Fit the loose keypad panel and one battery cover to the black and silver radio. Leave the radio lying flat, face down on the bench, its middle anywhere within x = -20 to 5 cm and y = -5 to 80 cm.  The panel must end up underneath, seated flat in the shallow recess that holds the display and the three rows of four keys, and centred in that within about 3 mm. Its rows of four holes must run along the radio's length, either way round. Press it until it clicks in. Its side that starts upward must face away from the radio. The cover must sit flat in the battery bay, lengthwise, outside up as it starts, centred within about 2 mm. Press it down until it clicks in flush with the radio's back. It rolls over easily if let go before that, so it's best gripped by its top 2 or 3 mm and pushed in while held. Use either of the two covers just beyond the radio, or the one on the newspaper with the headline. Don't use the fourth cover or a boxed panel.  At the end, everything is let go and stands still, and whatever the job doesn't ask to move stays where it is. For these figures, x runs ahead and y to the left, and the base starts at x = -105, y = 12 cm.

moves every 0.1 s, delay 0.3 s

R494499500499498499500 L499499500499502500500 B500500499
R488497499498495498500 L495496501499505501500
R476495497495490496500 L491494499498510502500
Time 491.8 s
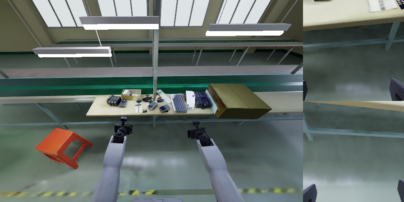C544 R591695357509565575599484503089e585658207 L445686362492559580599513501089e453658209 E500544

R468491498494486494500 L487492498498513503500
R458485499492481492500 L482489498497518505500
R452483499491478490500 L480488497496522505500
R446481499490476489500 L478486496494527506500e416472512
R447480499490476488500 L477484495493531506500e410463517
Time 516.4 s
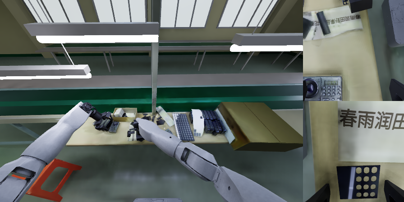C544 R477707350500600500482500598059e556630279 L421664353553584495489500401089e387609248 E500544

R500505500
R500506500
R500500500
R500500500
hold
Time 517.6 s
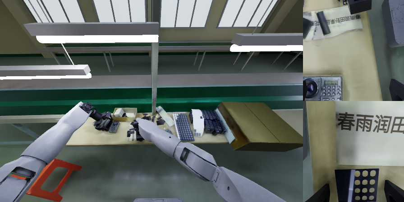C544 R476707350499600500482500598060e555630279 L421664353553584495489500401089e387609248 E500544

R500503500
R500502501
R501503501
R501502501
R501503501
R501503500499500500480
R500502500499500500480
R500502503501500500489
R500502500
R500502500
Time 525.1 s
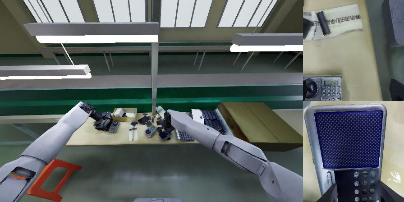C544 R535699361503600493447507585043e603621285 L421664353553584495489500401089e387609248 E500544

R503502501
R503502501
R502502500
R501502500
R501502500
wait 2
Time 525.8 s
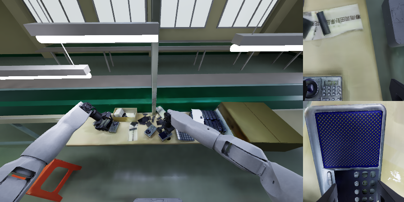C544 R535699361503600493447507585043e603621285 L421664353553584495489500401089e387609248 E500544

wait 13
R500502500
hold
R500501500499500500540
R500499500499500500540
R500498500500500501534
R500496500500500501514
R503498498501499500505
R505499497
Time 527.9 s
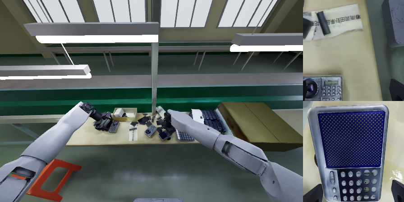C544 R536699360503600493447508585084e604621285 L421664353553584495489500401089e387609248 E500544

R505505497
R505510497501500501500
R502516498e502502499
R502522497e498504499
R501518499
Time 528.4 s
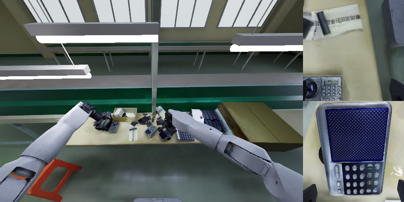C544 R537697360502600495447506584088e606621284 L421664353553584495489500401089e387609248 E500544

R499512501
R496507500
R496504500
R497503500
R499503500
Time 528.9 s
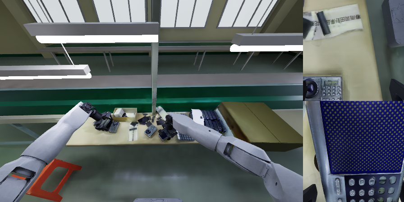C544 R538704359503600495447506584088e606621283 L421664353553584495489500401089e387609248 E500544

R499503500
R499503500
R499502499
R499502499
R499502500
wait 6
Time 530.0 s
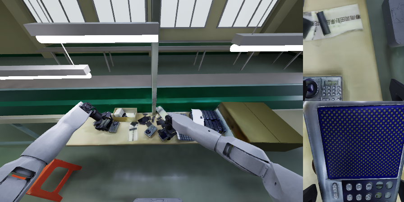C544 R538704359502600495446506584088e605622283 L421664353553584495489500401089e387609248 E500544

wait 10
R500502500500500500466
R500502500500500500466
R500502500500500500479
R500502500500500499485
R500502499500500499485
R500501500500500500485
hold
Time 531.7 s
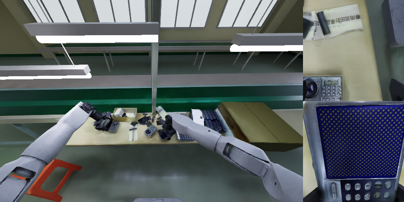C544 R538704359502600495446506584070e606621283 L421664353553584495489500401089e386609248 E500544

hold
R500500500
R500499500
R500493500
R500488499 Le494494501
R497482499499501504490 Le493492501
R495479502499503507490 L497499501
R490478501497505513490 L500497503501499499500
R486482497496505516490 L506501500500499497500
R481488494495506522490 L518506497499499493500
R477494492494507525490 L527507496499499488500e502505499
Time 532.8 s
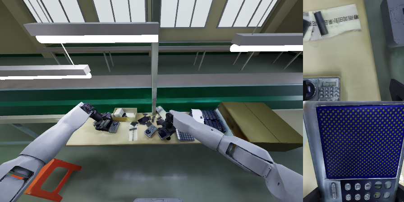C544 R534695359493599492449503586070e608621282 L421664353553584495489500401089e386608249 E500544

R475498489492508527490 L542510494498499482500e506511498
R474498490492509528490 L550511493497498479500
R474498491492509528490 L559512493497497476500
R472497490492508528490 L566514491497498473500
R469497490492508528490 L568515490497498471500
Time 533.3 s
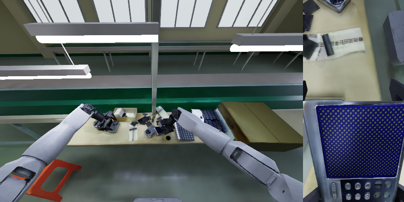C544 R523688358449585486462493592070e609626276 L434663354571570497493502400089e389611248 E500544

R469496491492509529490 L569515491496497471500
R469495491492509529490 L568514491496497473500
R470495491493508529490 L567512492497498474500
R470496491493508528490 L562509493498498478500
R470495492493508527490 L557508494498498481500
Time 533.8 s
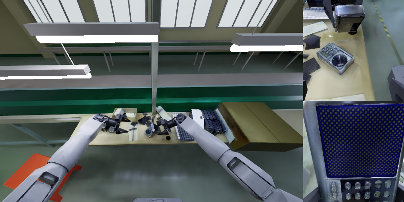C544 R510683355413548487481492598070e602635266 L464665352596529500499502400089e403626246 E500544

R475496493494507522490 L546506495498499487500
R479496494495505519490 L536505498498499491500
R486497496497504513490 L523504499499500496500
R490496499498503509490 L515503500
R495498500499501505490 L508503499
